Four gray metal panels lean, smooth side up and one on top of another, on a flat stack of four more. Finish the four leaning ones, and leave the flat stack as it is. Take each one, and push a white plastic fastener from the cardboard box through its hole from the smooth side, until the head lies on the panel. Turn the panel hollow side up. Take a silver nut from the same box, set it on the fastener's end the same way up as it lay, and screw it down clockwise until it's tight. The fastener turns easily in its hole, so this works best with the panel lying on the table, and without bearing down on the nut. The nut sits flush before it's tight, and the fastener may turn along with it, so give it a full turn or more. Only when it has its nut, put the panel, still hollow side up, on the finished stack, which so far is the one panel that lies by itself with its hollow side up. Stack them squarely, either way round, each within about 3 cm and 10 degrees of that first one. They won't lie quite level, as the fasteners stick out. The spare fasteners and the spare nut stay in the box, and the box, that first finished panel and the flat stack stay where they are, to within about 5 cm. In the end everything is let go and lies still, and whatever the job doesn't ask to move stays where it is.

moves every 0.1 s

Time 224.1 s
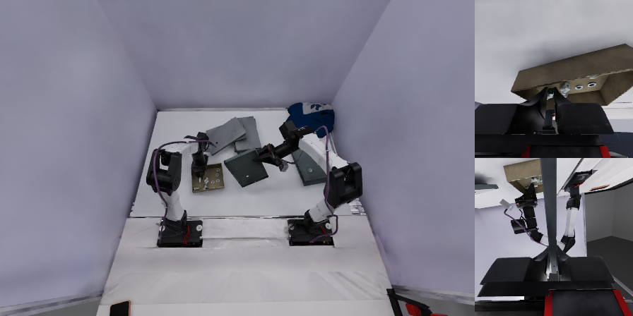C559 R519682355418551475519484403011 L452735361500600494599500489015

L536449499495493489490
L551449495493490484490
L560452492491489481490
L558460489489489480490
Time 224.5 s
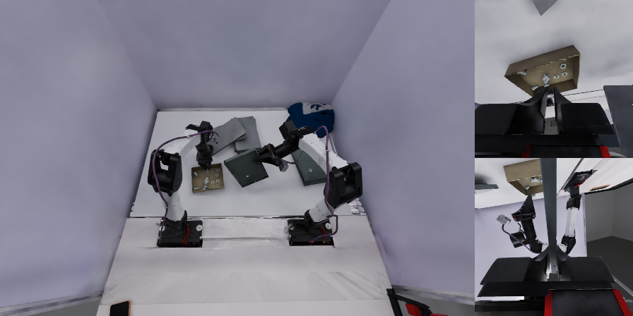C559 R519682355418551475519484403011 L465721366514599496599486496015

L554468489488489481490
L551475489487489482490
L540482489488491486490
L541481491490492486490
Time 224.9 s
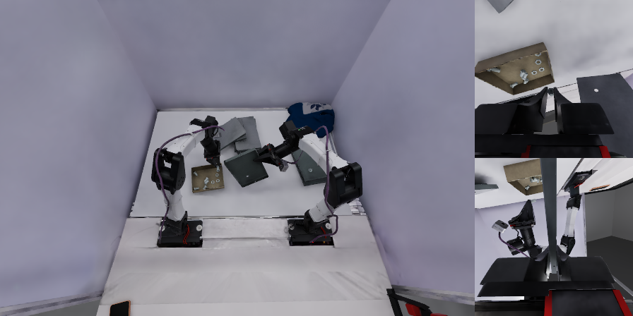C559 R519682355418551475519484403011 L477714367529595492596472506015

L543479493491492486490
L547476496491491484490
L541479496492493486490
L537481495492493487490
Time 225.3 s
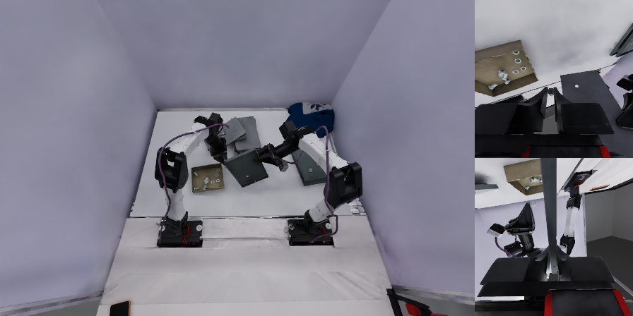C559 R519682355418551475519484403011 L488709368540591490591461514015

L532483495493494489490
L531484496494495489490
L528485497495496490490
L525487497496496491490
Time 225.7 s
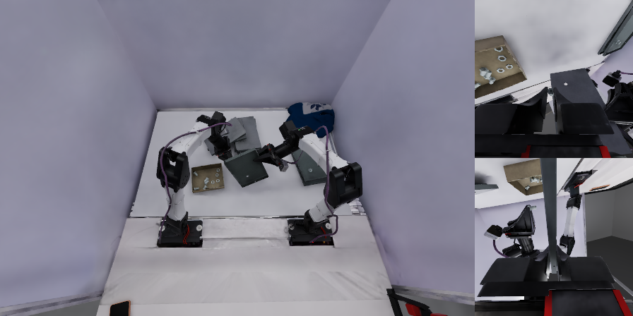C559 R519682355418551475519484403011 L494706368546588488588456520015

L522488498497497491490
L521489498497498492490
L520489499498498492490
L520490499498499492490
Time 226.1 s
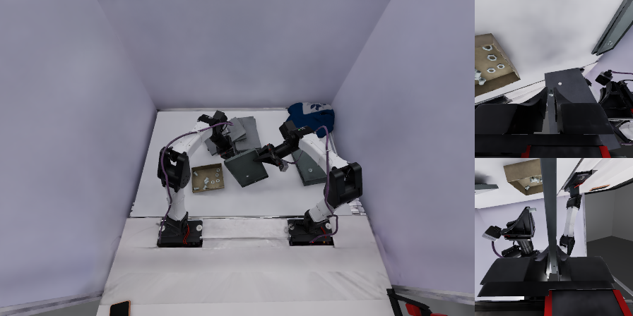C559 R519682355418551475519484403011 L497704368550586489585453524015

L519490499498499493490
L517491498498499493490
L514492498499500494490
L511493497499500495490
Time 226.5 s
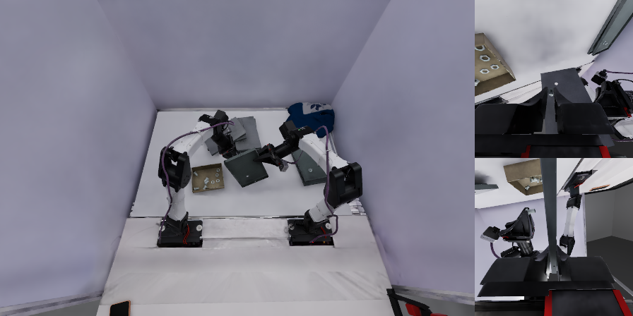C559 R519682355418551475519484403011 L499704369552584489584451525015

L510494497499501496490
L510494496499501496490
L510494496499501496490
L508495496499501496490
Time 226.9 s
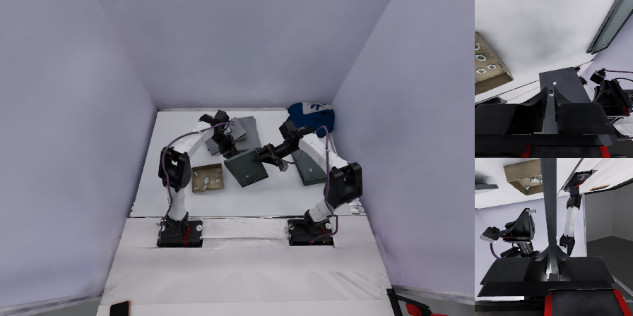C559 R519682355418551475519484403011 L501703368554583488583450525015

L505496498
L502498500
hold
hold
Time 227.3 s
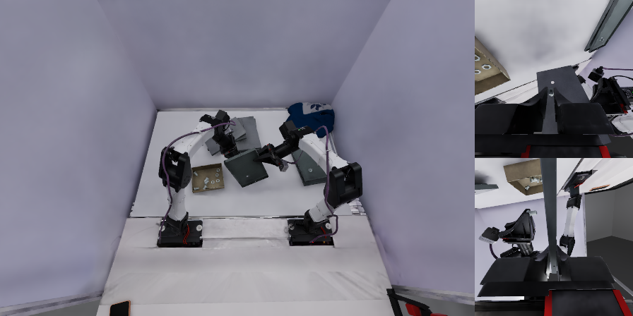C559 R519682355418551475519484403011 L502702368556582487582448525015

hold
hold
L504507498
R499500500 L508513496499500500490
R499500502 L512520494498500500490
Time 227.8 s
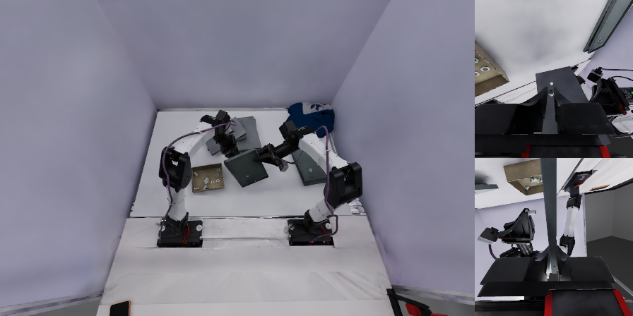C559 R519682355418551475519484403011 L503703368556582488581447525015

R499500503 L514525490496501500490
R499500505 L515527491495500500490
R498500506 L515528492495500500490
R498501508 L514528493495500500490
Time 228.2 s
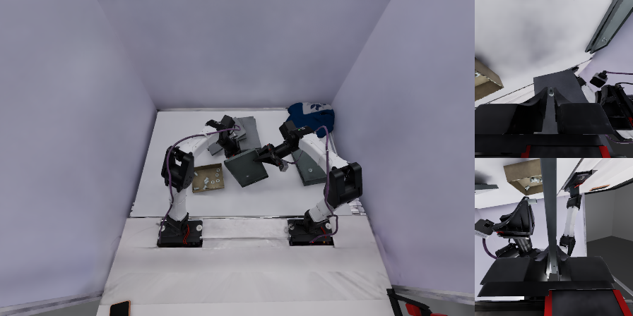C559 R519682355418551475519484403011 L508709366557581486581448526015

R498501509 L513526493496500500490
R498500509 L511522494497500500490
R498498509 L508519494497500500490
R497497509 L506517494497500501490
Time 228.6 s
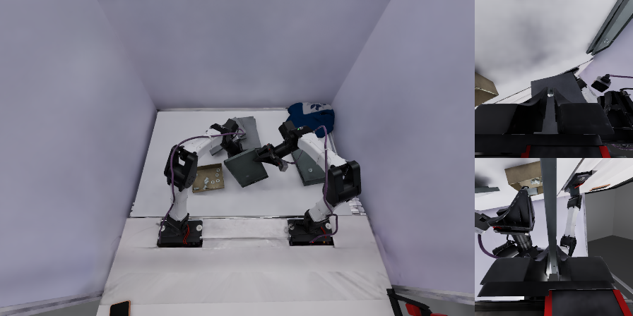C559 R519683356418552475519483403011 L511713365558580484581447526015

R497497509 L505517494496500501490
R498497508 L504515493496500501490
R498498509 L501512493497500501490
R497497510 L498508493497500501490
